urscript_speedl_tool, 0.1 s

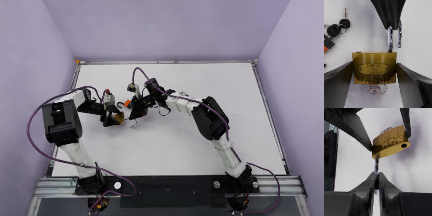R -167 857 466, -90 38 -21, 5 57 82, 8. L -235 875 474, 88 47 8, 17 -15 -97, 67. Camera 953, -1 86 51, 100 2 0

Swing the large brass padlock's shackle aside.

speedl(in_tool([-0.004, -0.002, -0.004, -0.02, -0.04, 0.00]), a=5) # right
rq_move(167) # right
speedl(in_tool([0.000, 0.000, 0.000, 0.00, 0.00, 0.00]), a=5) # left
rq_move(182) # left
